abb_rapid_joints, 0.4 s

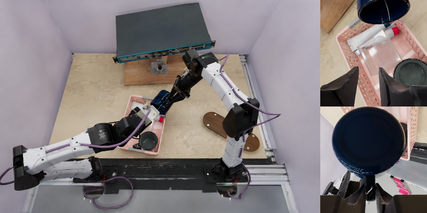R joints 25 110 109 -81 -40 51, 271 -31 238, -19 63 -75, -45 -74 -50, 12. L joints -67 56 51 -33 -34 1, 193 95 215, 76 -38 -53, -61 -71 -36, 32. Camera -160 17 970, 48 -1 -88, 0 -100 1
T_ROB_R: MoveAbsJ [24.8,109.7,109.1,-81.1,-40.1,51.5], vmax, fine, tool0;
T_ROB_R: g_MoveTo 11.9;
T_ROB_L: MoveAbsJ [-67.0,56.0,50.8,-33.4,-34.1,1.3], vmax, fine, tool0;
T_ROB_L: g_MoveTo 32.4;

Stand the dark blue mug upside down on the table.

T_ROB_R: MoveAbsJ [19.7,104.4,103.5,-78.2,-25.1,42.3], vmax, fine, tool0;
T_ROB_R: g_MoveTo 0.0;
T_ROB_L: MoveAbsJ [-66.3,69.7,61.1,-44.8,-32.7,-15.8], vmax, fine, tool0;
